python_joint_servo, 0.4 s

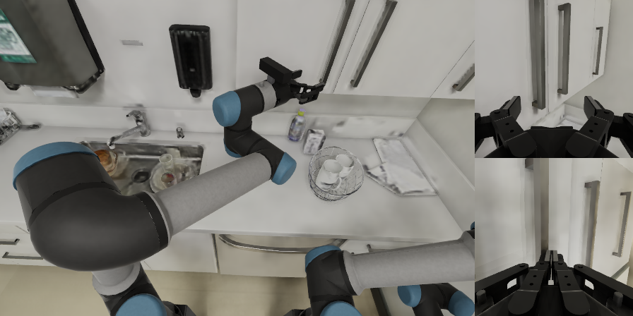R joints -272 -39 125 -174 -42 -3, 300 -711 -118, 74 0 -67, -67 0 -74, 1. L joints -226 -81 98 -197 -100 0, 545 -172 587, 57 -82 0, -82 -57 0, 79. Camera -52 27 897, 67 0 -74, 3 -100 3
right.servo_j([-4.747, -0.680, 2.186, -3.041, -0.741, -0.046])
right.gripper.move(0.001)
left.servo_j([-3.936, -1.419, 1.704, -3.431, -1.740, 0.000])
left.gripper.move(0.079)

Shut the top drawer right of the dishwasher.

right.servo_j([-4.712, -0.667, 2.170, -3.072, -0.737, 0.003])
right.gripper.move(0.000)
